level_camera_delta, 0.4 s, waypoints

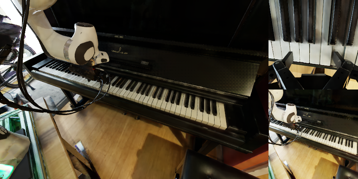R -265 471 538, -17 98 7, 90 19 -39, 88. Camera 476, -4 70 71, 100 5 0

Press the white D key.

R501507499500501499500
